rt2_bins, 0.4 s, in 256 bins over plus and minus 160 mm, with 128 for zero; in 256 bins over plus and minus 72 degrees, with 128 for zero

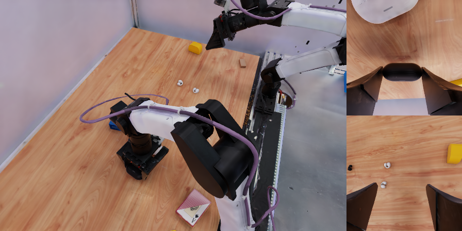R 271 -333 177, 86 6 -51, -5 -98 -21, 92. L 340 205 38, 1 0 -100, -97 24 -1, 68. Camera 128 441 700, 22 -57 -79, -93 -37 0

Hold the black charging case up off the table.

0 128 128 128 128 128 128 0 128 128 126 128 128 128 79
